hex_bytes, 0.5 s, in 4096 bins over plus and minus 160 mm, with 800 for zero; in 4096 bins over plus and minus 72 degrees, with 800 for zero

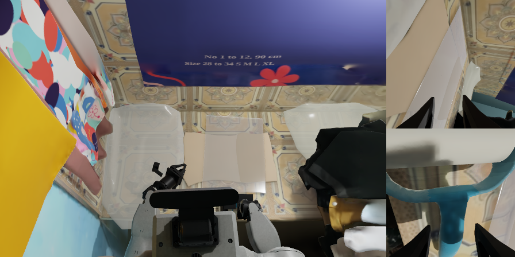R 221 1314 341, 2 95 30, 1 -30 95, 46. L -42 1243 489, 57 37 73, 23 -93 30, 30. Camera 1353, 0 87 49, 100 0 0

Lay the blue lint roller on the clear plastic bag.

8117F083A8038027FE7778058027FF800800800AA0
